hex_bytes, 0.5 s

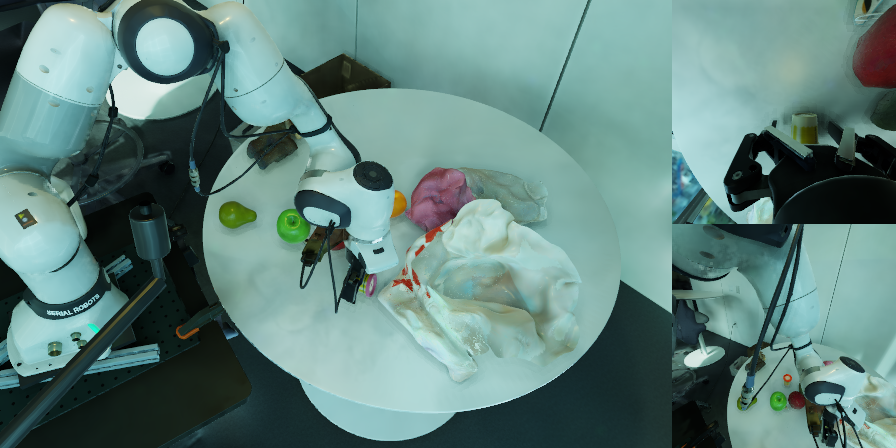R 55 990 640, -3 100 -1, 40 2 91, 89. Camera 999, 0 77 64, 100 0 0

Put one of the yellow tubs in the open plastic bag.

8038027DD8027FD810744
